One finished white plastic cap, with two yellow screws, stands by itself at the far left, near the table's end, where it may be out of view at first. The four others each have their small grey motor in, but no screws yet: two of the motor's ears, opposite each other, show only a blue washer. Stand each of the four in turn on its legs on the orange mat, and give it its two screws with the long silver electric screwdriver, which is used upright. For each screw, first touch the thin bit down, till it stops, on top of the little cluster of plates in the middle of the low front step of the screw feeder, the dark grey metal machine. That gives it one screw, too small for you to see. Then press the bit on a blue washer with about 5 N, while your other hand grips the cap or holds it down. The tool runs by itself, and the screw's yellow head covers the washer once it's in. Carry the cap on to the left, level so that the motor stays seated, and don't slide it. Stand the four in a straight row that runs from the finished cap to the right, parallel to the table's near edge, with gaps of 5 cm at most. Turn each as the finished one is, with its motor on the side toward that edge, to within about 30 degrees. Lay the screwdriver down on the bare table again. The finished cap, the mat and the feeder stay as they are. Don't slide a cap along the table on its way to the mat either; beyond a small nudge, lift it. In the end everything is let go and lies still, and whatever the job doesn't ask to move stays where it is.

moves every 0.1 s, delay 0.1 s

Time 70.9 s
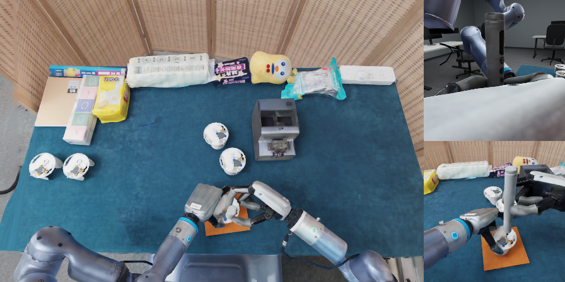C570 R511653259408498461461503592019e600629183 L509691265562577482529500596085e420627240

R495499494500498502490
R497499496
R498500498
R498500499
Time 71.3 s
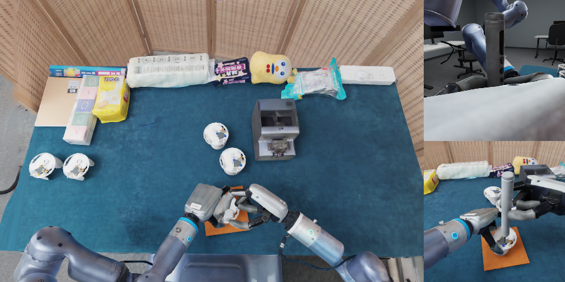C570 R510655257408497461460503592019e600630183 L509691265562577482529500596085e420627240

R499500499
R499498499
R498496499
R498495499
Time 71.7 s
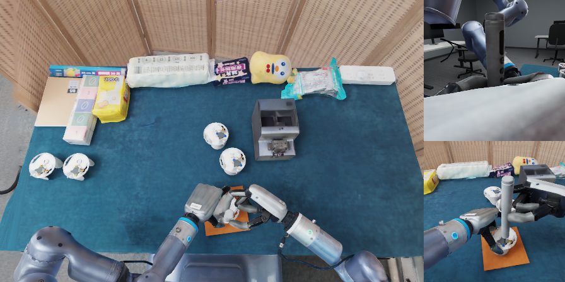C570 R510656257408497460460503592019e599630183 L509691265562577482529500596085e420627240

R499495499
R499495499
R499495499
R499496499
R499497500
hold
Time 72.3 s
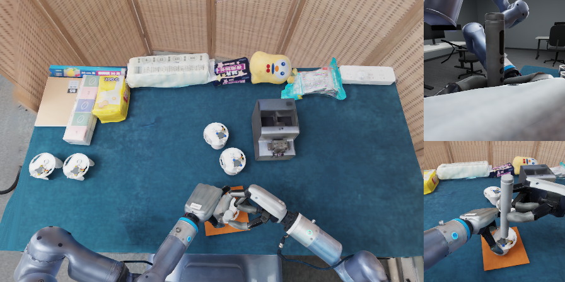C570 R509655257409496460460502592019e599630183 L509691265562577482529500596085e420627240

hold
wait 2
R501502499
R501504499
R501506500
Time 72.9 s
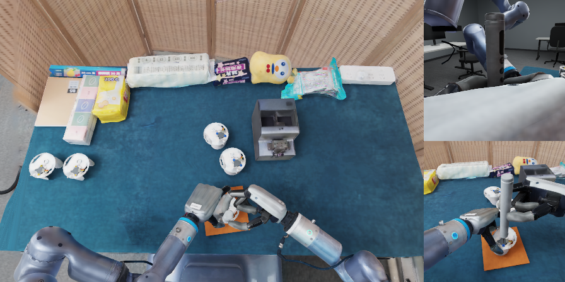C570 R509655257409496460459502591019e599630183 L509691265562577482529500596085e420627240

R500505500
R500505500
R500505500
R500505500
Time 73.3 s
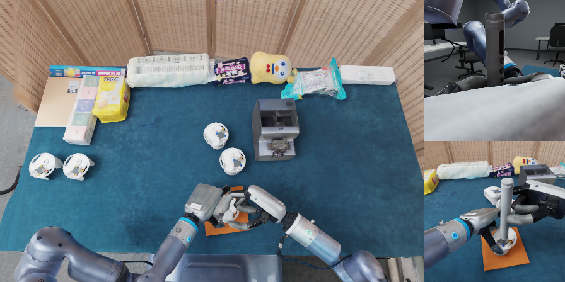C570 R509657257409496460460502591019e598631183 L509691265562577482529500596085e420627240

R500505500
R501505499
R501504499
R501505500
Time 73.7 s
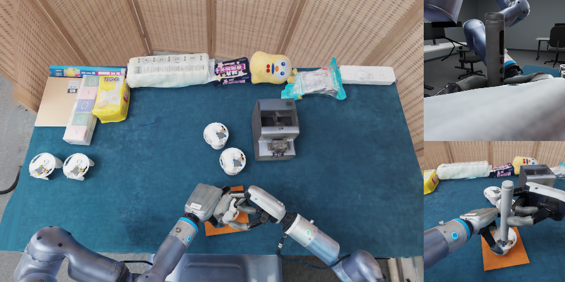C570 R509658257409495460459502591019e597632183 L509691265562577482529500596085e420627240

R502506500
R502507500
R502508500
R502509500
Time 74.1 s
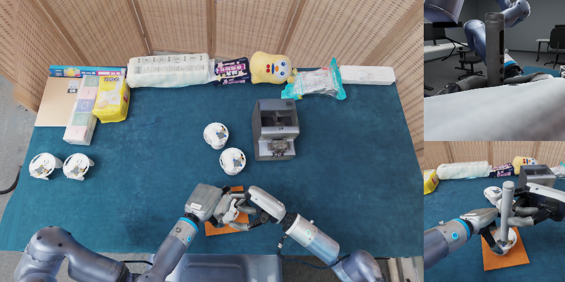C570 R510658257409494459459501591019e597632183 L509691265562577482529500596085e420627240

R503509500
R500500500500500500490
hold
hold
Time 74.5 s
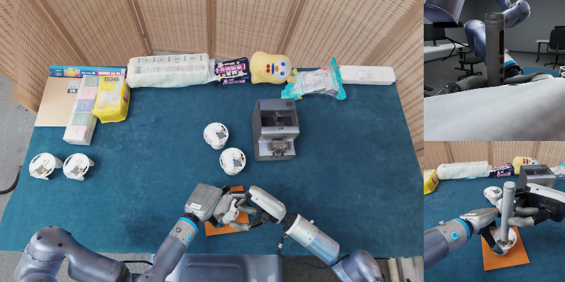C570 R510658257409494460460501591019e597632183 L509691265562577482529500596085e420627240

hold
hold
R502494501
R502486502500502500490
R509484512500504500490
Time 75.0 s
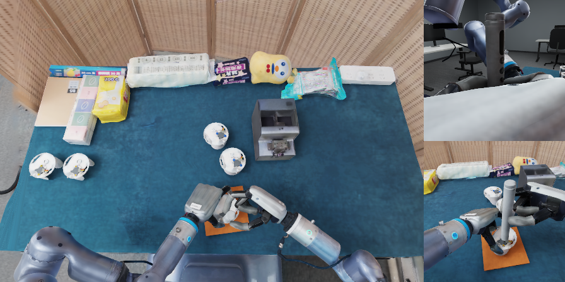C570 R510655257408494460460501592019e598631183 L509691265562577482529500596085e420627240

R517486521500506500490
R521491528501507499490 L498496501
R520492528500506500490 L497491501
R516496523500504500490 L498490502
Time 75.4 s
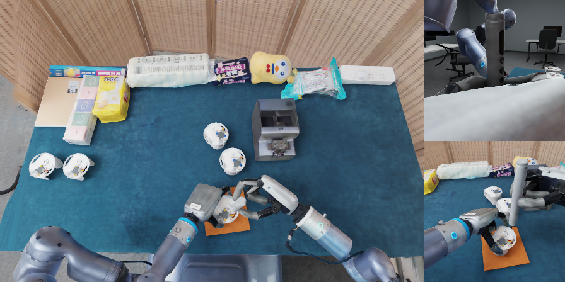C570 R518651267405494468468501595019e600629184 L508690265561577481529500596085e418625240

R517497523500504499490 L490490505
R519496526500505500490 L481489508500499500490
R517497523501505500490 L481492507
R515497520500504500490 L478495507
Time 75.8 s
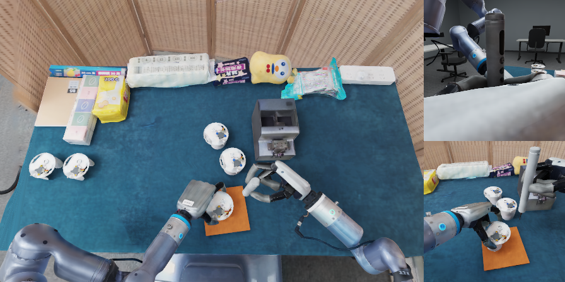C570 R525650275404495474474501596019e601628188 L503687267561577482527500596085e414622241

R515496521500504500490 L471497509
R518496524500505500490 L465498512501499501490
R511498515500503500490 L480498507
R510498515500503500490 L480498506
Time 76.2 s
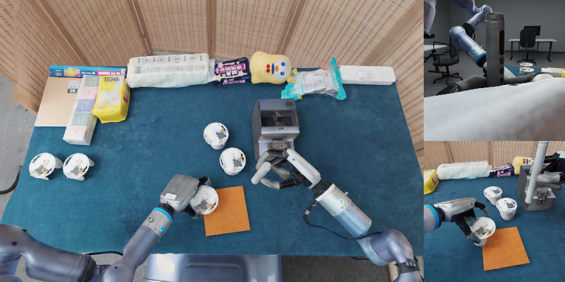C570 R531649284402495480480502598019e602627192 L491686272561577484526500597085e404613240

R514497520500504500490 L473498508
R518496524501505500490 L464500512
R511498515501503500490 L479500507501500501490
R510498514500503500490 L479500507
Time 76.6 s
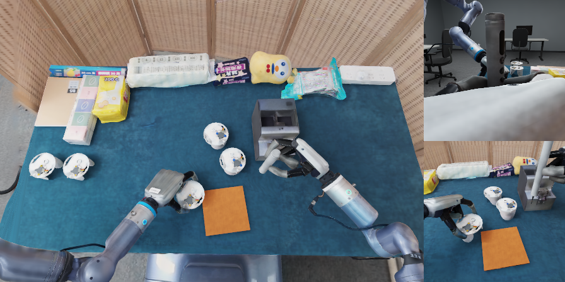C570 R537648291401496485485501599019e602627195 L480686276561577484525500597085e398605238

R513497519500504500490 L473499508500500500490
R517497524500505500490 L464500512
R511498515 L479500507
R510498515500503500490 L479500507500500501490
